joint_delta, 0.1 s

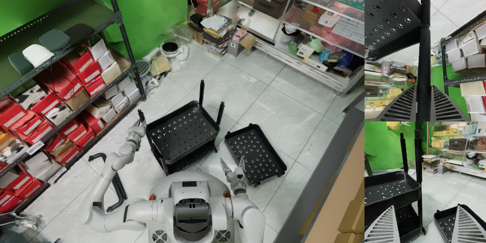R joints -127 3 9 -163 6 -18 5, 338 -267 529, 93 -1 -38, -2 -100 0, 119. L joints 64 61 -18 -136 93 -44 -37, 592 293 608, 89 -10 -45, 11 99 0, 25. Camera -138 21 1786, 52 1 -85, -3 -100 -3

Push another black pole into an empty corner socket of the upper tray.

R500500500500500500500501 L508494503500518510510475
